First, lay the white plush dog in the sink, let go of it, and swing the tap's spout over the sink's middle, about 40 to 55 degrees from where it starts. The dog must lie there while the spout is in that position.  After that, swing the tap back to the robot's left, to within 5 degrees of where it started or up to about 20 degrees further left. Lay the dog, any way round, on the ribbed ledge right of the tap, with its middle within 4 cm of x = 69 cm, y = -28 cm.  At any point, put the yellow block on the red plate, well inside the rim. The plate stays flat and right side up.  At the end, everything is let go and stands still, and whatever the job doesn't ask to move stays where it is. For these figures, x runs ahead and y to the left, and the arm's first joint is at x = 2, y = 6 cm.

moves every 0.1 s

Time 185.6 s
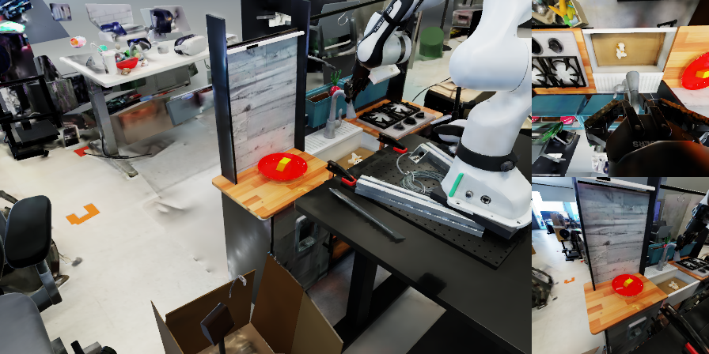C534 R579662614481595523427502432028e628523527

R501509513501484500500
R502509514501487500500
R503509515501488500500
R503509515501488500500
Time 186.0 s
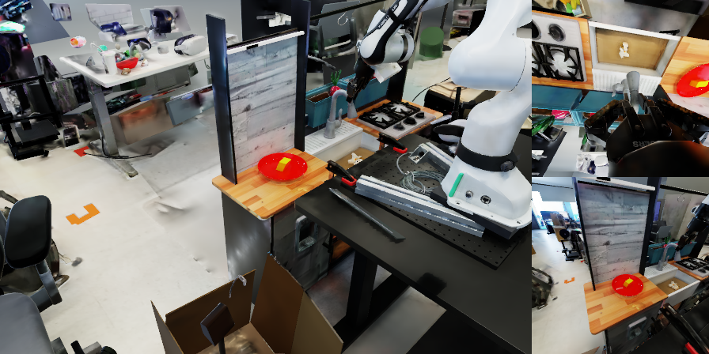C534 R580662615478595520437502422028e633524528

R501509514501491500500
R500509512501495500500
R498509511
R497509509
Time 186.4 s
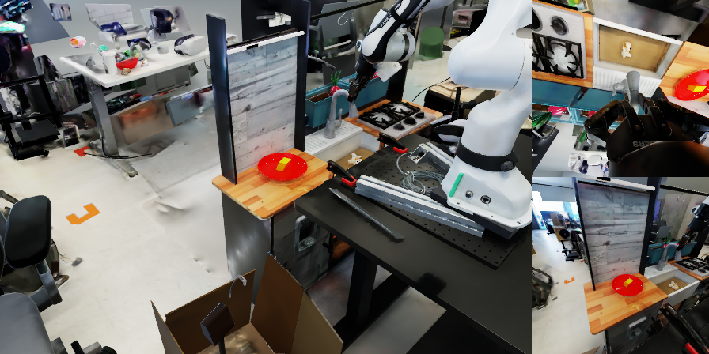C534 R581662617477595519442503419028e636526529

R497509509
R498509508
R498508507
R499506506
